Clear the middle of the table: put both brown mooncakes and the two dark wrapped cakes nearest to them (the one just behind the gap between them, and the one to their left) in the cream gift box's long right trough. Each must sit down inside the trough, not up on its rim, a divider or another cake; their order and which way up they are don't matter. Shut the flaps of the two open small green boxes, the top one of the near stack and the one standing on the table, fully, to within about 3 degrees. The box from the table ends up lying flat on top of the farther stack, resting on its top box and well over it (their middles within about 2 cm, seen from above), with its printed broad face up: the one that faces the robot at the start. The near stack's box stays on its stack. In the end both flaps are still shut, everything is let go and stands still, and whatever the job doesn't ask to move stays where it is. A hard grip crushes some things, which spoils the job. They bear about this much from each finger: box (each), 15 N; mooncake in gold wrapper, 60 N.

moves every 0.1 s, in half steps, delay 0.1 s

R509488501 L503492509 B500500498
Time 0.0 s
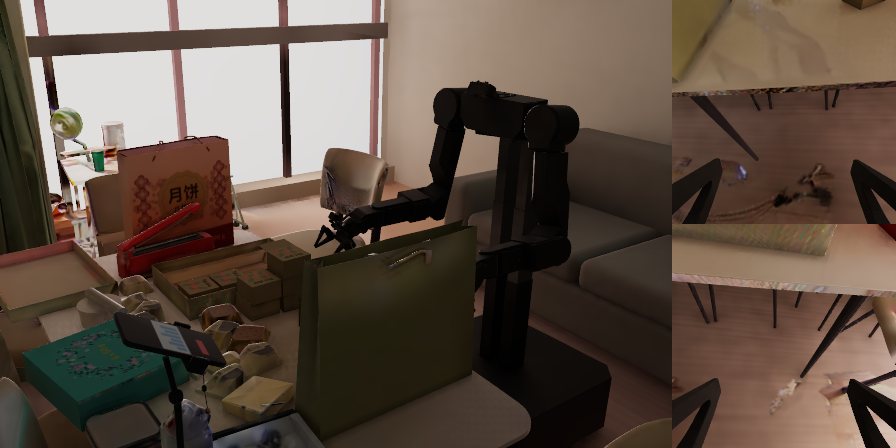C521 R487724765426556462446486583099e582698835 L563720645437552442441516579100e663698709

R521480502 L504482519501498503500
R537454503497502501500 L509460537498496506500
R553444504497504498500 L513448552500494507500
R568424500494502498500 L511434576500492510500
R572408498492502502500 L513420581499492512500
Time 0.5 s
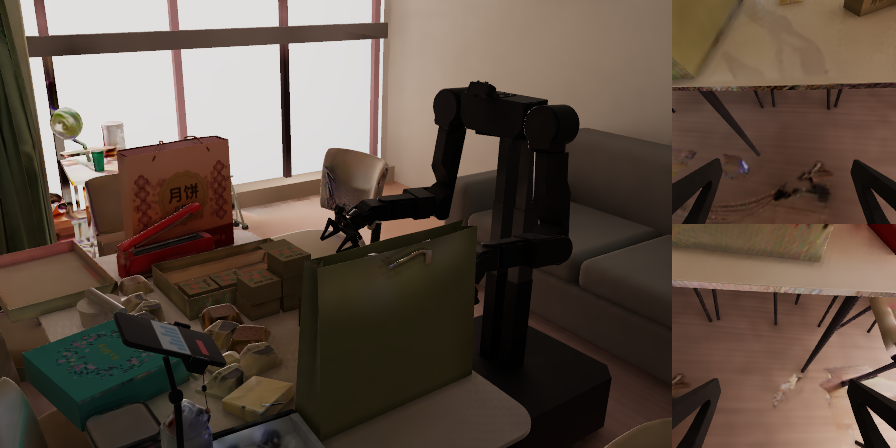C521 R495715766427558463447488584099e587699836 L568713651441552438436516575100e665699716

R575400500493504503500 L512414588500492514500
R579402498492504502500 L512414588500490514500
R581402492490504500500 L512418593502490516500
R584406490491504499500 L510418592502490516500
R585406485490502500500 L511424590502490516500e499502558
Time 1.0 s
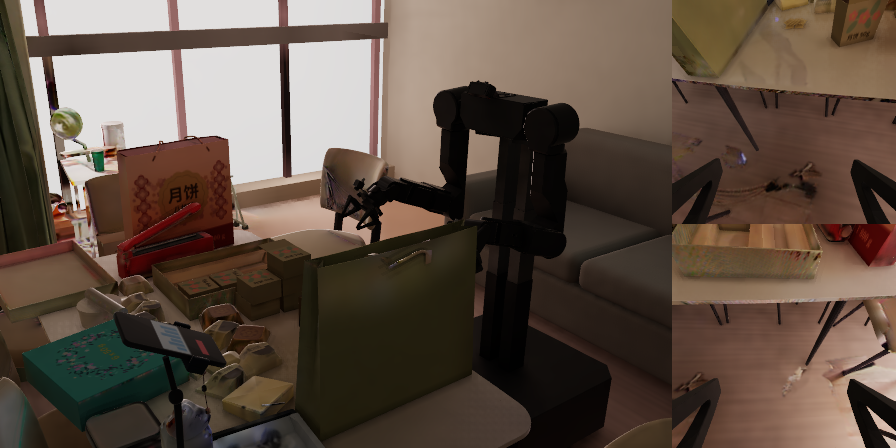C521 R512694767427558465452493587099e598700833 L573696670444548432427511568100e665701732

R583408484490502500500 L510426589502490516500e497500547
R577418487491504499500 L506438584499492512500
R571426485490504500500e517504471 L504446575503492514500
R561442486491502499500e506502480 L501460566505492513500e491498528
R553452486494498501500 L506464552503492509500e497500501
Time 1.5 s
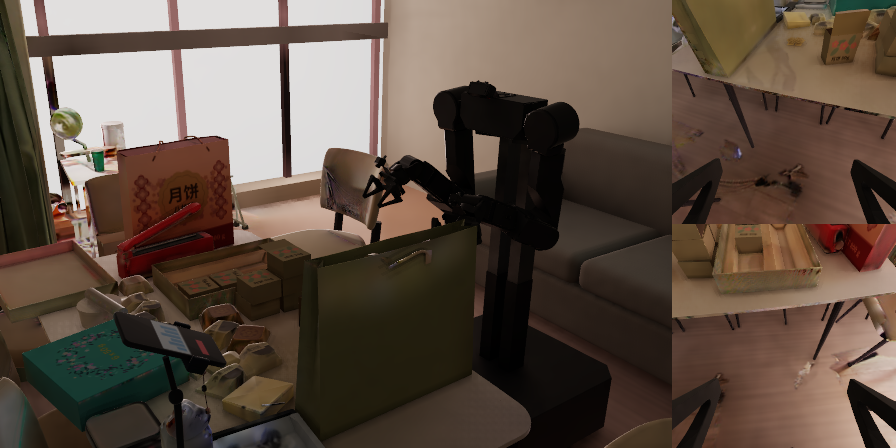C521 R529677765426557464455498589099e604701825 L575684687448544427419502558100e664701744

R534466492496502499500 L499470538
R531474490494500498500 L500476524498500506500
R516486494e494500498 L504484512e501502488
R508492498e488500507 L503492509e503502485
R503498499 L499490504
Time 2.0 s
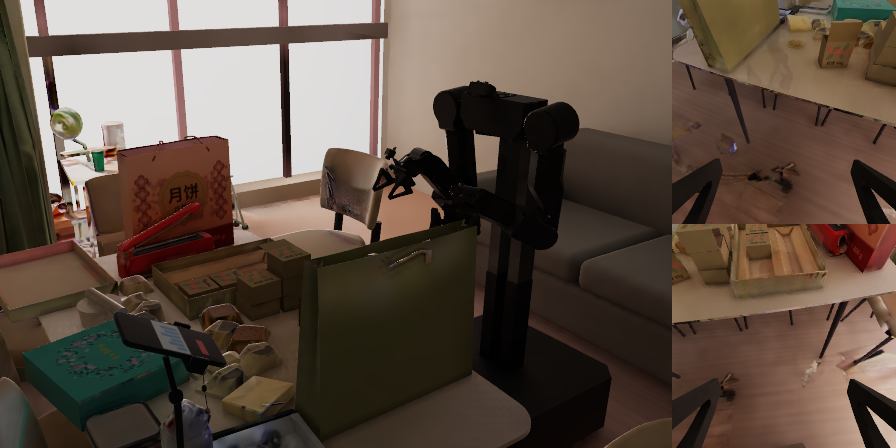C521 R534672763427557463456502590099e605701822 L575682693448544427419500558100e663701744

L501490498
L500490500
L502492501
L500494500
hold
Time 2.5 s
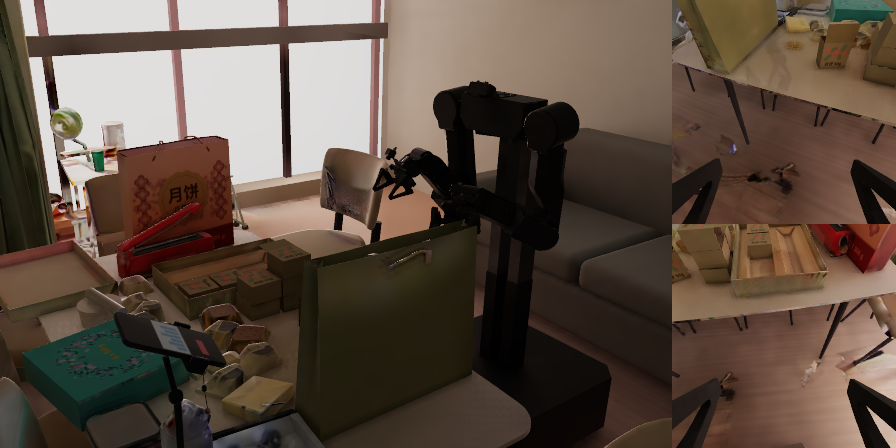C521 R534672763426557463456501590099e604701823 L575681693447543427419500558100e663701743

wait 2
B505501502
B510501503
B515501503
B519502503
B521502503
B521503504
B521503504
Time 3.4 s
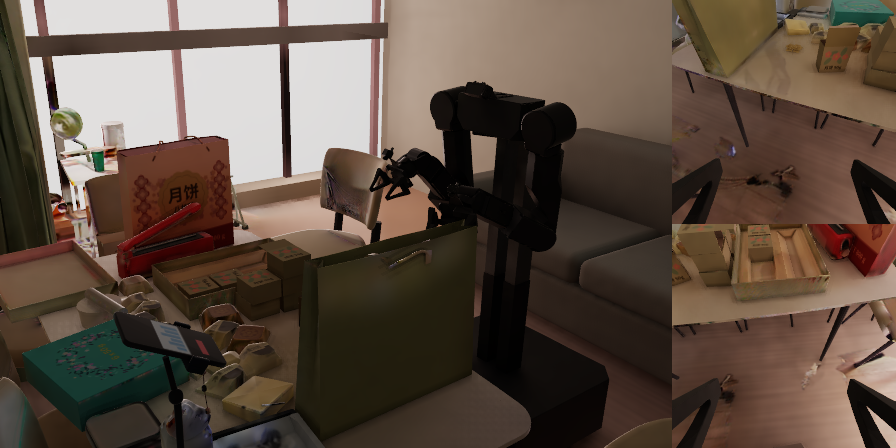C521 R531672760426557463455501589099e601701820 L572680690448542426419500558100e660701740

B521503504
B521503504
B521503504
B521503504
B521503504
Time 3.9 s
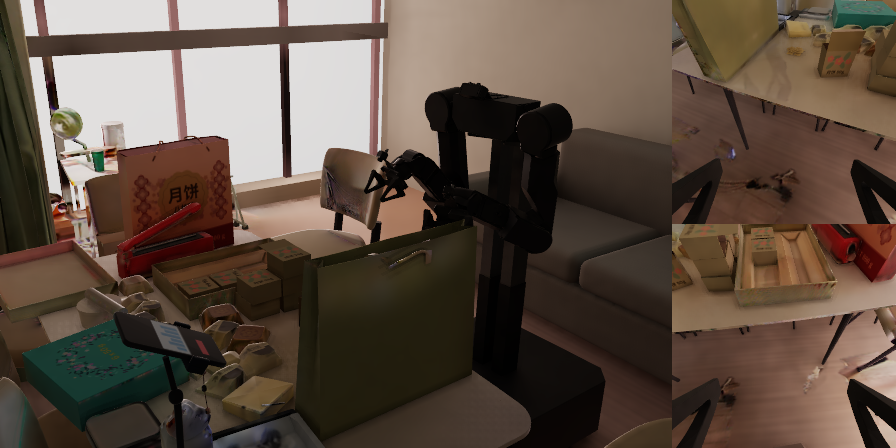C521 R526672755427557462454501589099e595701816 L568680685448542426418500557100e656701736

B521503504
B521503504
B520503503
B520503503
B520503504
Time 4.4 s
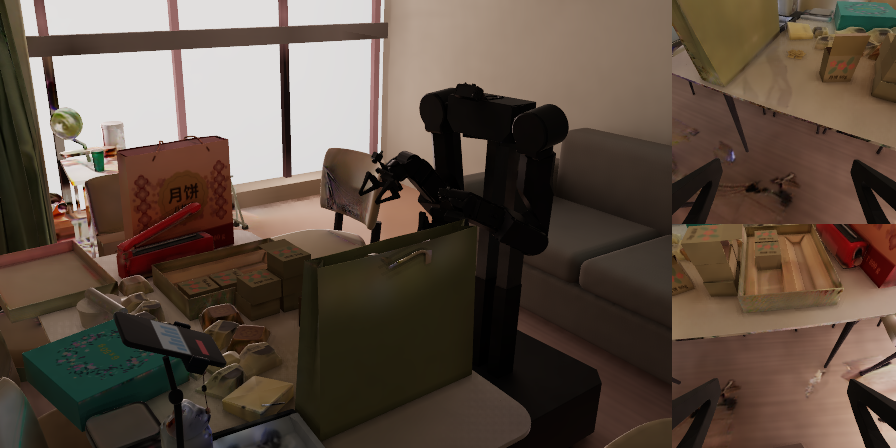C521 R522672750427557461454501589099e590701811 L564680680449542425417500556100e651701732

B521503504
B521503504
B521503504
B521503504
B521503504
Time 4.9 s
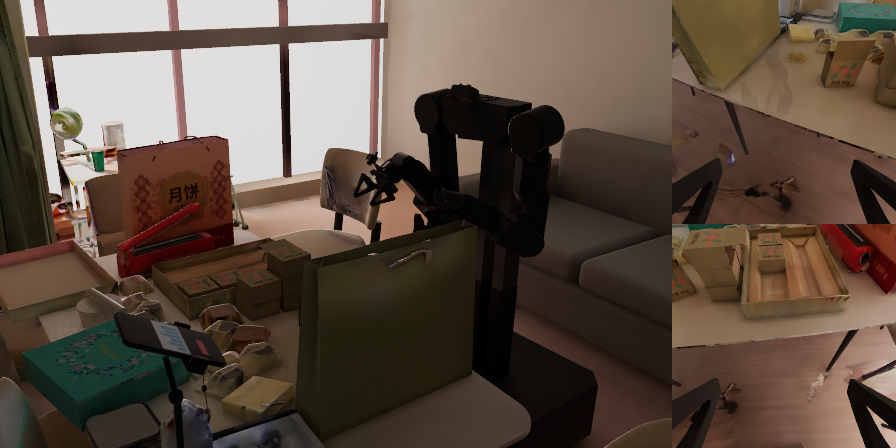C521 R517672744428557461453501588099e585701807 L561680676450542425417500555099e647701728

B521503504
B521503504
B521503504
B521503504
B520503504
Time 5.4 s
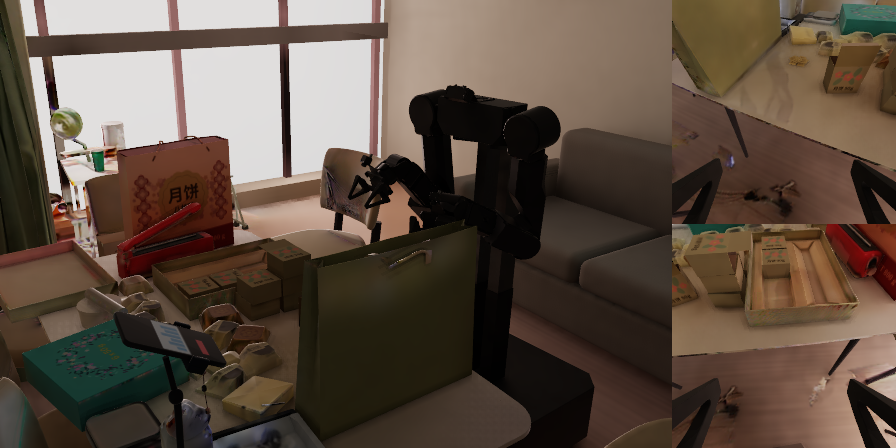C521 R513672739428557460452501588099e581701802 L557680671451542424416500555099e643701724

B520503503
B520503503
B521503504
B521503504
B521503504
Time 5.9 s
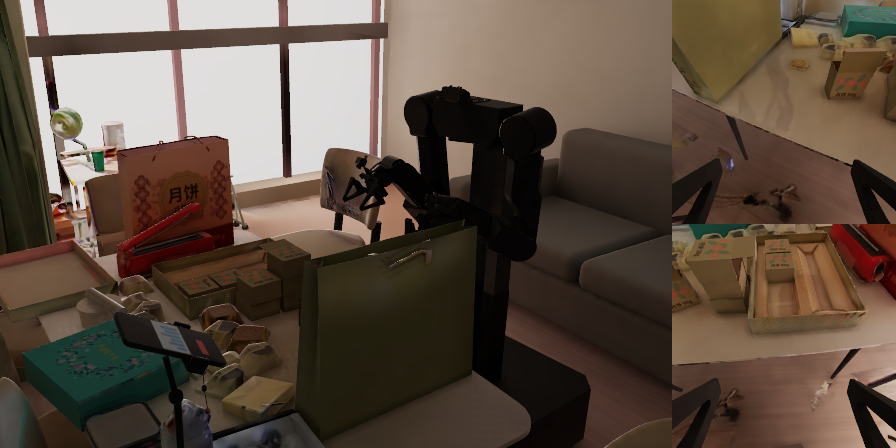C521 R509672734428557459451501587099e576701798 L554680666451542424416500554099e639701720

B521503504
B521503504
B521503504
B521503504
B521503504
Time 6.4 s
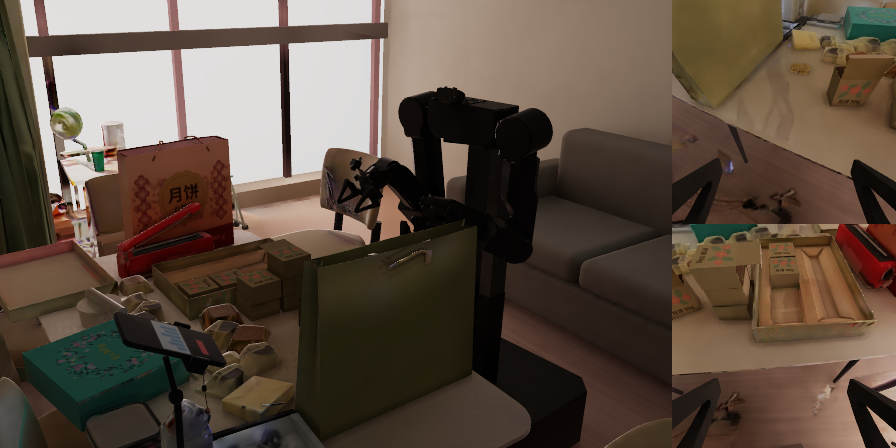C521 R505672729429557459450501587099e571701793 L550680661452542423415500553099e635701716

B521503504
B521503504
B521503504
B521503504
B521503503
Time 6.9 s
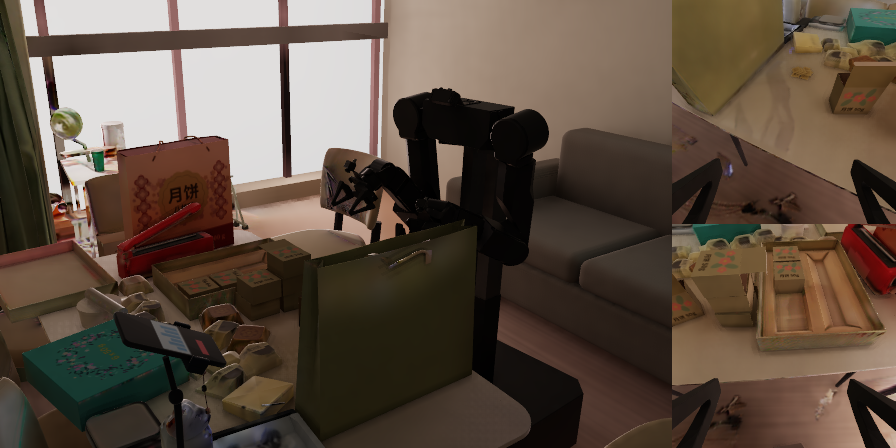C521 R500672723429557458449501586099e566701788 L547680656453542423415500552099e631701712

B520503504
B520503504
B520503504
B521503504
B521503504
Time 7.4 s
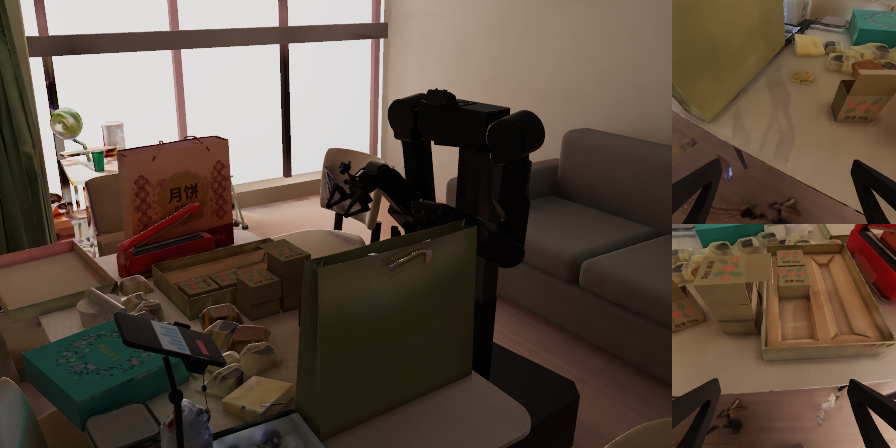C521 R497672718430557457448501586099e561701783 L543680651454542422414500551099e627701708

B521503504
B521503503
B521503504
B521503504
B521503504
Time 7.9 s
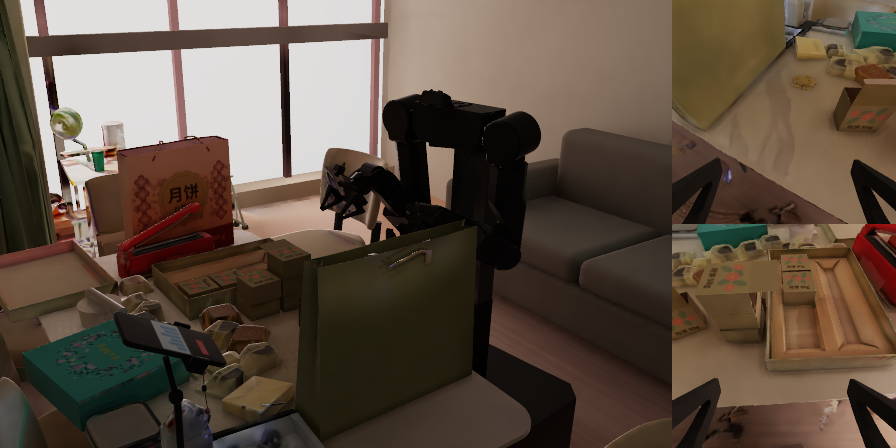C521 R492672712430557457448501585099e557701779 L540680646454542422414500551099e623701704

B521503504
B521503504
B521503504
B521503503
B521503503
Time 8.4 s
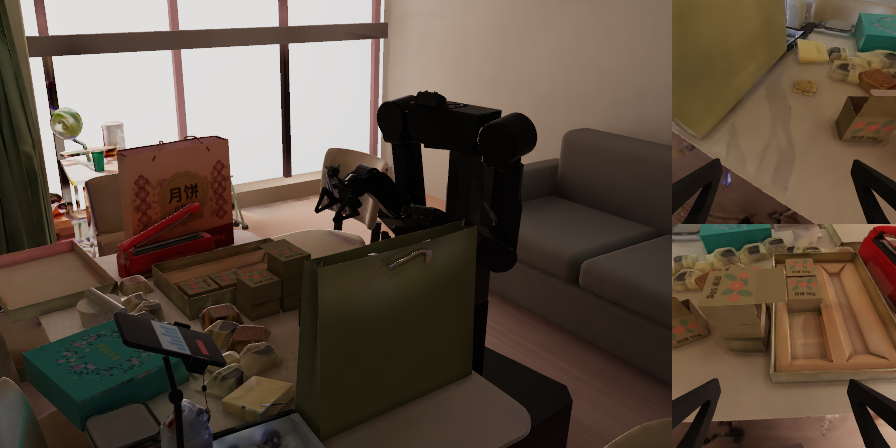C521 R488672707430557456447501585099e552701774 L537680641455542421413500550099e619701700

B521503504
B521503504
B520503504
B520503504
B520503504
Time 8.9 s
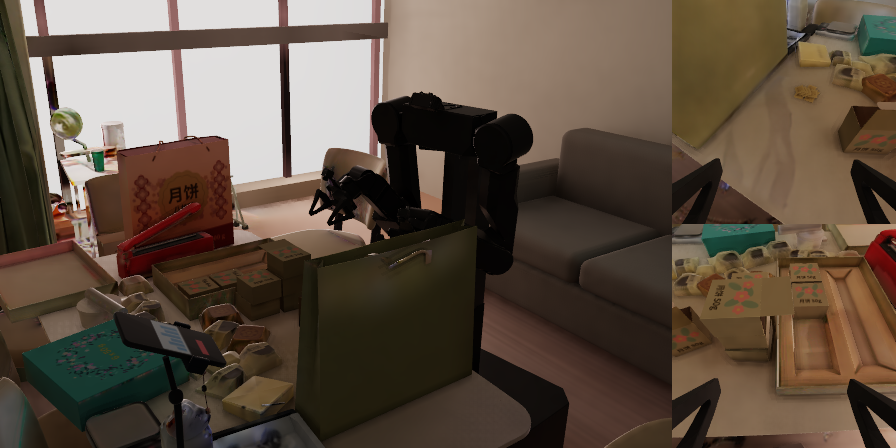C521 R485672701431557455446501584099e548701769 L533680636456542421413500549099e615701695

B521503504
B521503504
B521503504
B521503504
B521503504
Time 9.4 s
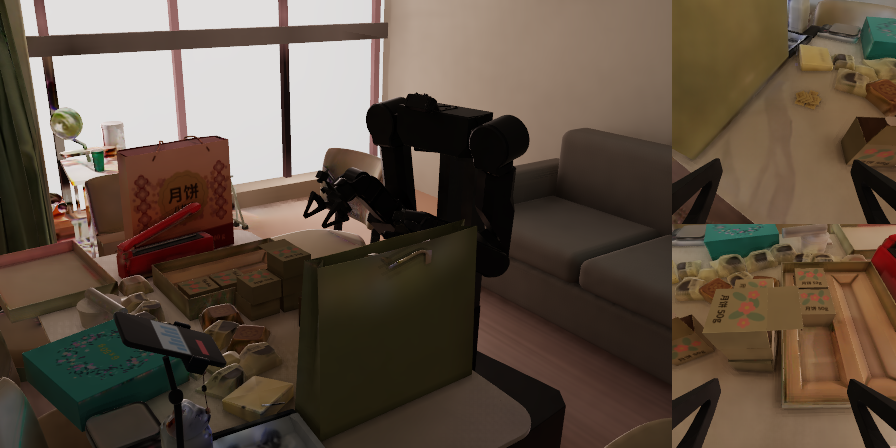C521 R481672696431557454445501584099e543701764 L530680631457542420412500548099e611701691

B521503504
B521503503
B521503504
B521503504
B521502504
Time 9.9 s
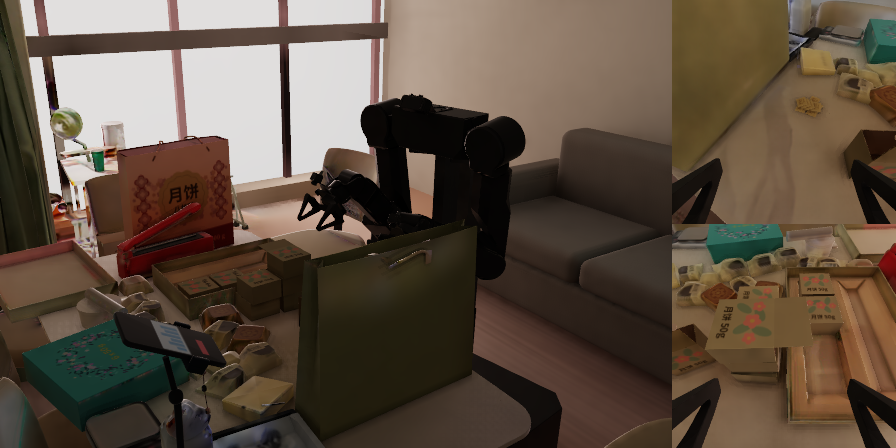C521 R477672690432557454444501583099e539701759 L527680626457542420412500547099e608701687

B521502504
B521502504
B521503504
B521503503
B521503503
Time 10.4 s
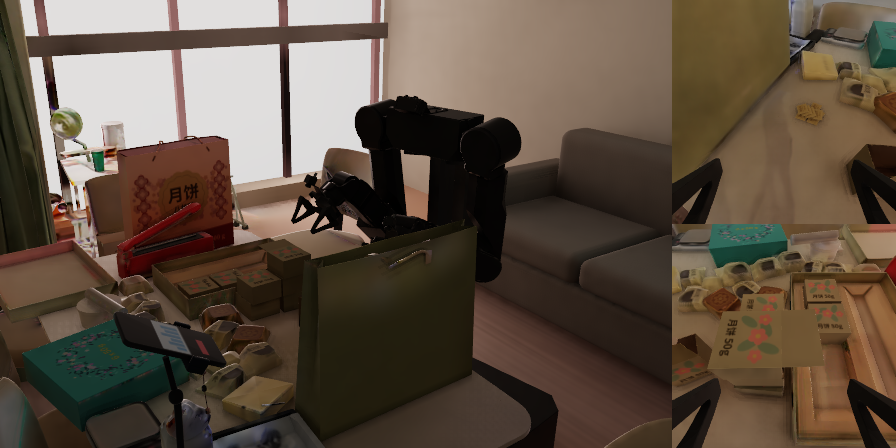C521 R473672685432557453444501583099e534701754 L524680621458542420411500546099e604701683

B521503504
B521503504
B521503504
B520503504
B520503504
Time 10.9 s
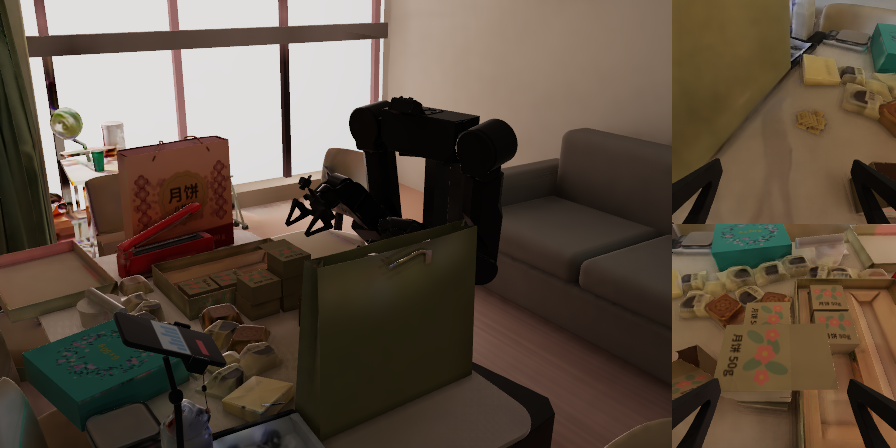C521 R469672679433557453443501582099e530701749 L521680616459542419411500545099e600701678

B520503504
B516502503
B511502501
B507501501
hold
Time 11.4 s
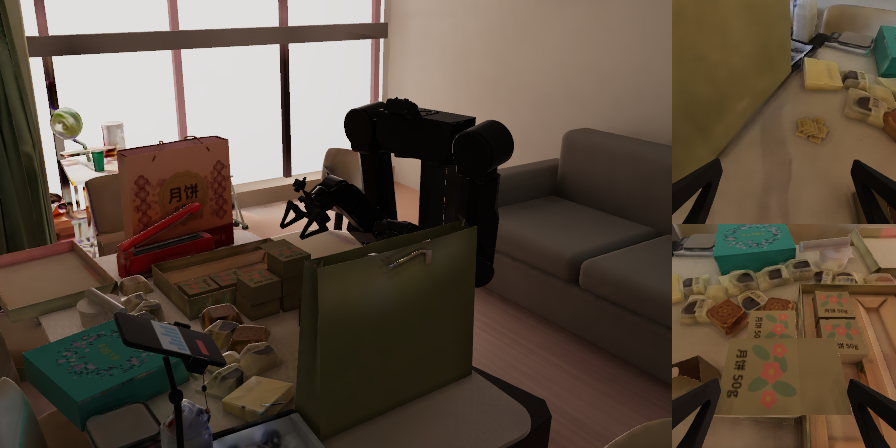C521 R467672675433557452442501582099e526701745 L518680612459542419411500545099e597701675

hold
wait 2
R487520490
R474542484
R471560484504500496500
R474564492507502496500e478498526
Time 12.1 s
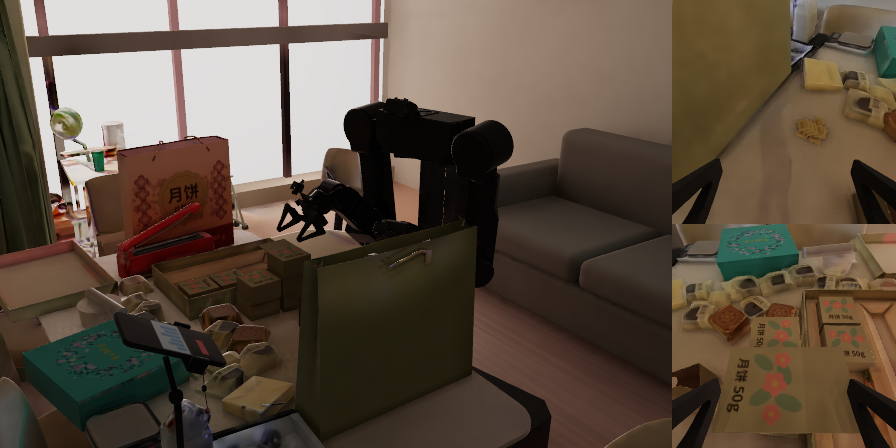C521 R463675672432555450442501581099e525701747 L518680612459542419411500545099e597701675

R486550498503502494500e481498529
R497542500503498494500
R506532497493498487500
R507528498485498483500
R499524504483500484500
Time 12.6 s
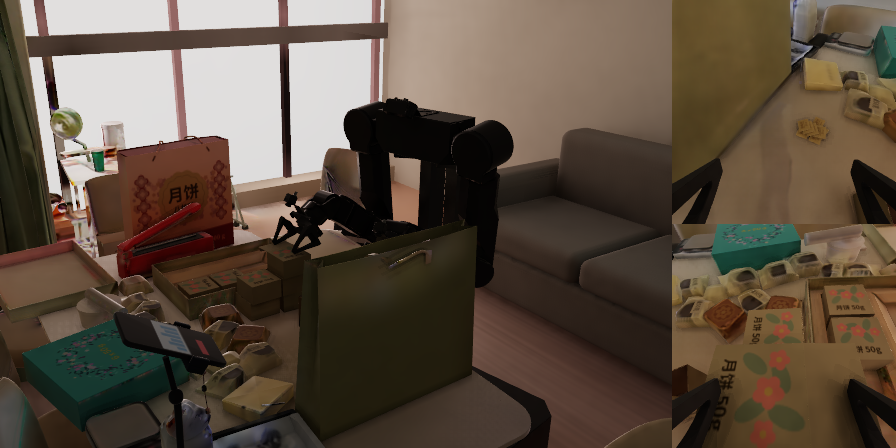C521 R462681670436555446441511580099e523701751 L518680612459542419411500545099e597701675

R496526510484502482500e501496528
R495526511484504482500e497496530
R496524507483502484500
R496514507494502492500
R496502507508504500500
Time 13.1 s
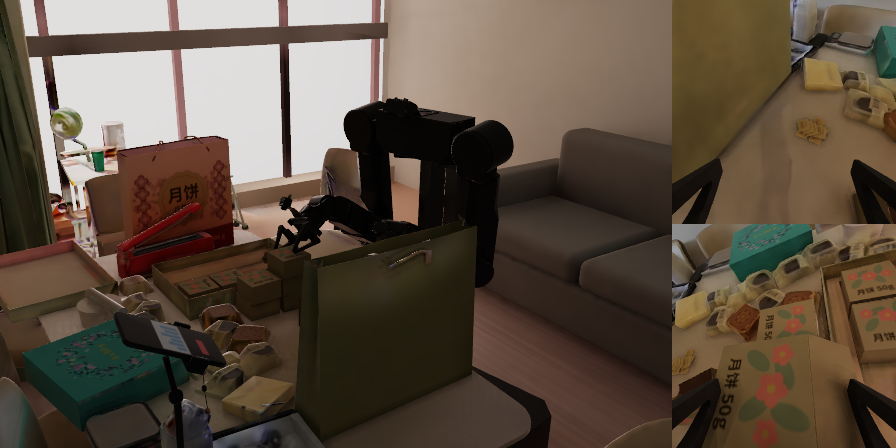C521 R462684670443553437444531577099e523700755 L518680612459542419411500545099e597701675

R499482499522502512500
R505464486525500521500
R515470476516496515500
R519484474507496507500e484502474
R515488478506498505500e488502478
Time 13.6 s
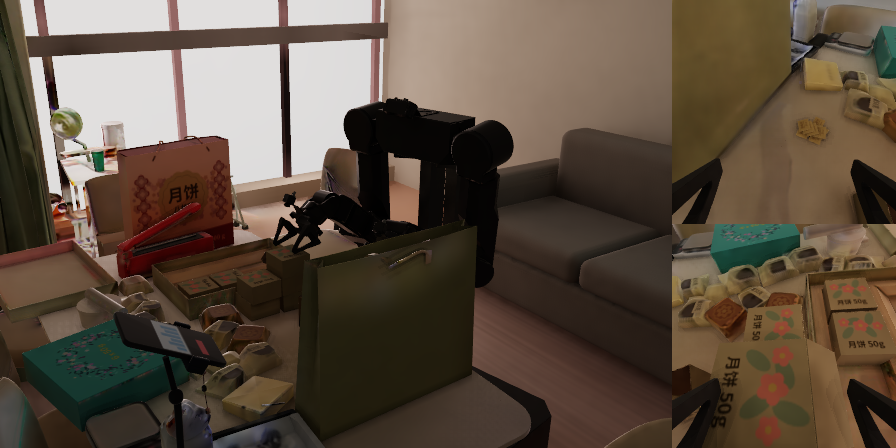C521 R463681670436557449443509582099e520701751 L518680612460542419411500545099e597701675

R512490478507498507500
R509492481507500507500
R514498480507498504500
R512500481
R505502486
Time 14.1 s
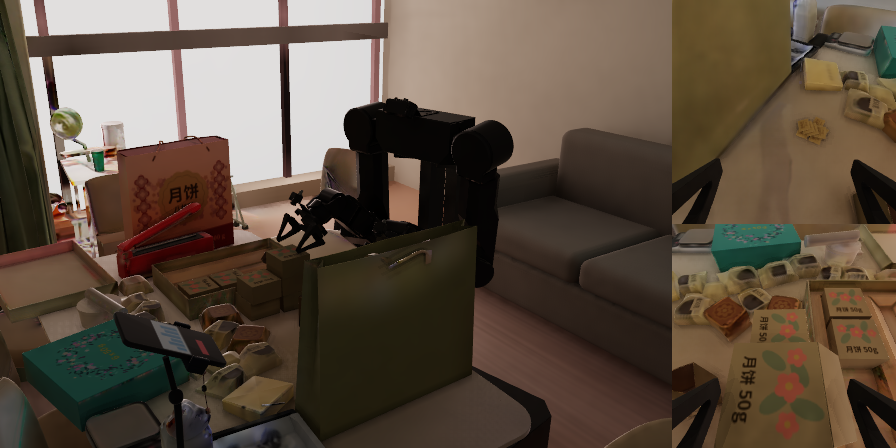C521 R465679668433556452443500582099e519701747 L518680612460542419411500545099e597701675

R502502489
R501502490
R503502491
R503502491
R501502493
R501500496
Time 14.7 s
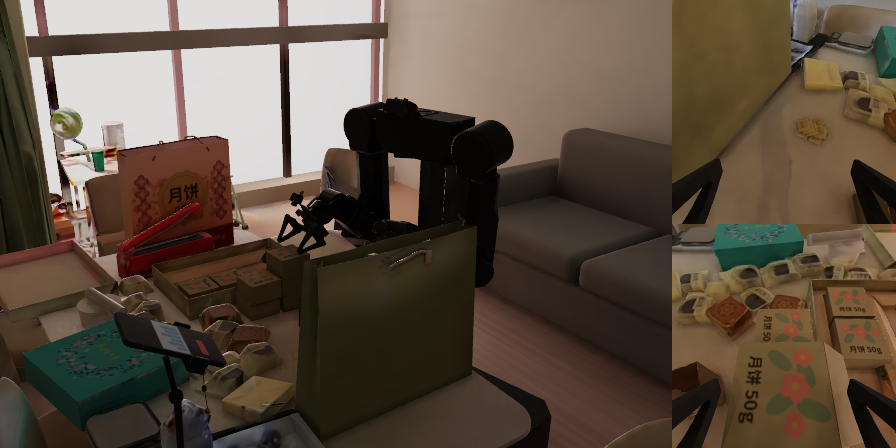C521 R465679667433557452442501582099e519701746 L518680612460542419411500545099e597701675

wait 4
R499506499
R497512497
R499516499
R501520501
R500520503
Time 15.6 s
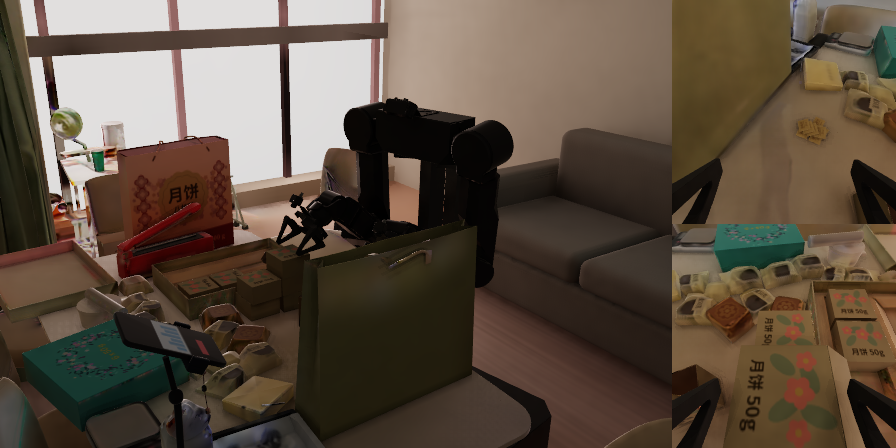C521 R464680666432555452442500582099e519701746 L518680612460542419411500545099e597701675

R502524504e493498519
R503526506e494498521
R503526506
R503526508
R503526508
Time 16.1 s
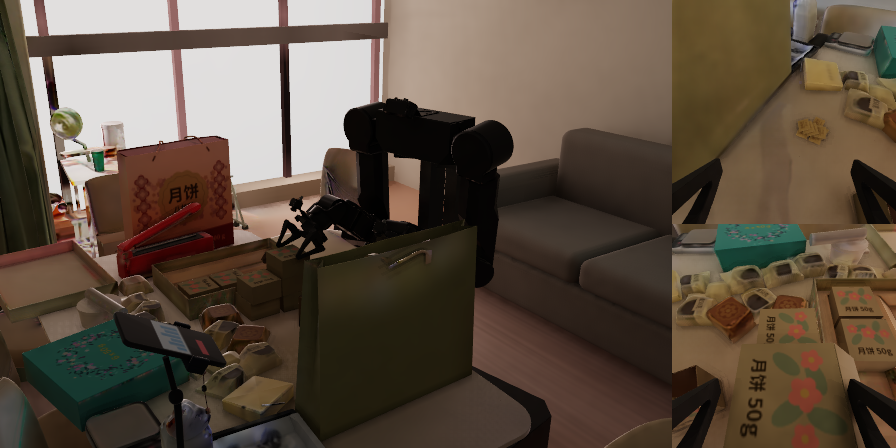C521 R465683665432556452443501582099e519701747 L518680612460542419411500545099e597701675

R502528507
R502526507
R502528510
R503526508
R503526508e489496523
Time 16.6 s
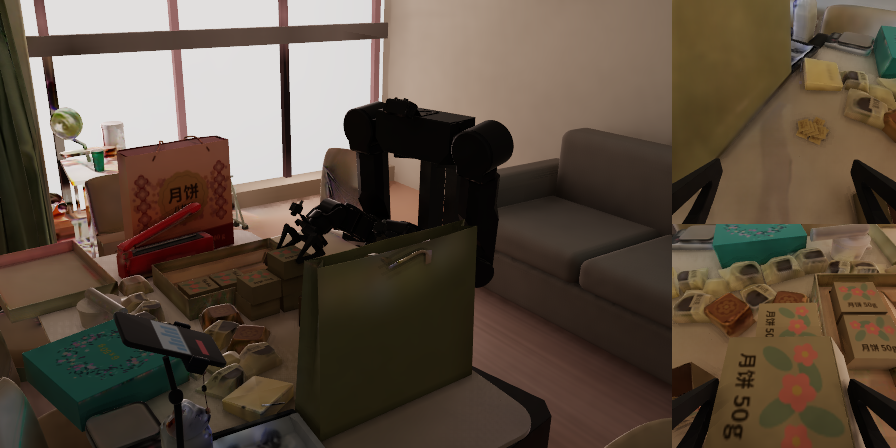C521 R465686665432556452443501582099e520701749 L518680612460542419411500545099e597701675

R503526508e487496523
R502526507
R502524507
R503520508
R502516510
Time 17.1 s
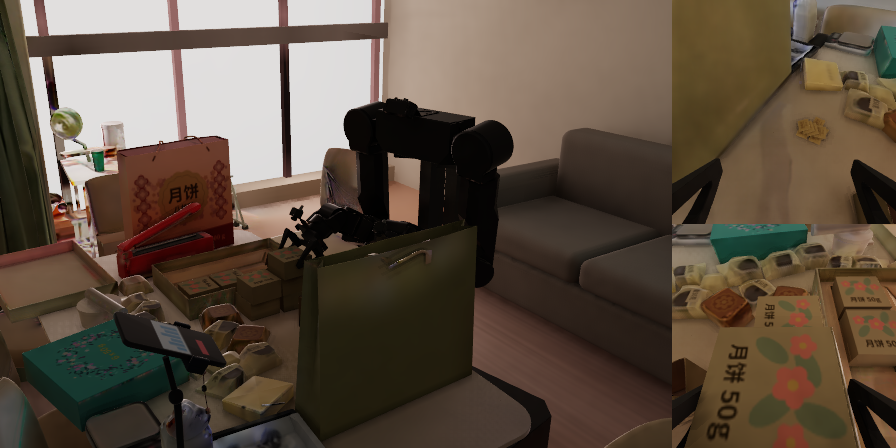C521 R465689665433556452443501582099e519701751 L518680612460542419411500545099e597701675

R500512508
R500512508
R500512508
R500510508
R502508507
R502504504
